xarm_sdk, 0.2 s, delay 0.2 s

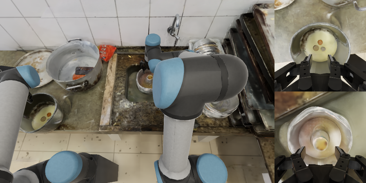R 563 -68 46, 0 1 -100, -43 -90 -1, 65. L 283 537 227, 1 0 -100, -14 -99 0, 36. Camera -29 -19 885, 48 3 -88, 2 -100 -2
right.set_servo_cartesian([563.2, -67.8, 45.8, -179.7, 0.3, -25.6])
right.set_gripper_position(646)
left.set_servo_cartesian([282.8, 536.8, 227.2, 179.9, -0.4, -8.3])
left.set_gripper_position(357)

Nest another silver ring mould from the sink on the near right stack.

right.set_servo_cartesian([564.1, -68.7, -0.2, -179.6, 0.4, -25.6])
right.set_gripper_position(647)
left.set_servo_cartesian([282.8, 536.8, 227.1, 179.9, -0.4, -8.3])
left.set_gripper_position(358)
